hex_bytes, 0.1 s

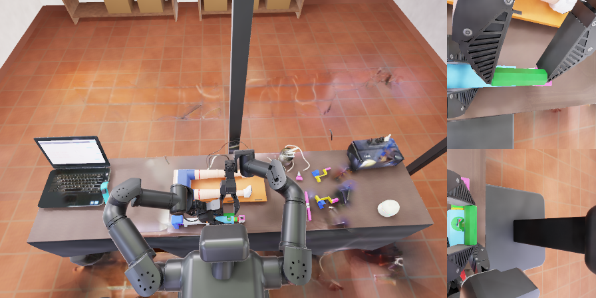R 25 1227 388, 3 76 -65, -100 0 -5, 55. L -15 1316 376, 50 86 2, 5 -1 -100, 30. Camera 1339, 0 84 54, 100 0 0

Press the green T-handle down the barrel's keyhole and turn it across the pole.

7F7800809800800800954800800800800800800D3A
